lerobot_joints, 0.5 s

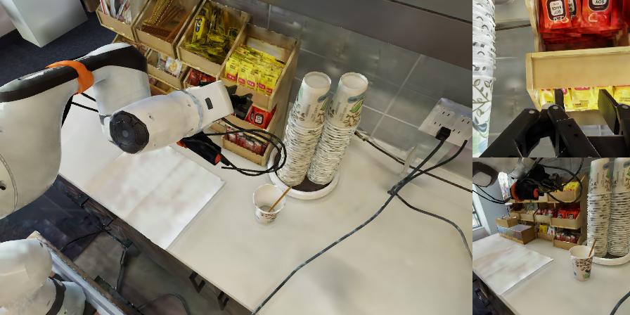R joints 55 -26 -59 -137 48 193 -65, 623 -175 329, 89 -2 -45, 5 100 4, 43. Camera 170 -472 836, 47 32 -82, 57 -83 0
{"j1.pos": 54.5, "j2.pos": -26.0, "j3.pos": -59.3, "j4.pos": -137.0, "j5.pos": 47.8, "j6.pos": 192.8, "j7.pos": -65.2, "grip.pos": 49}

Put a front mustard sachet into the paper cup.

{"j1.pos": 65.4, "j2.pos": -30.0, "j3.pos": -68.4, "j4.pos": -134.2, "j5.pos": 42.6, "j6.pos": 194.6, "j7.pos": -67.7, "grip.pos": 49}
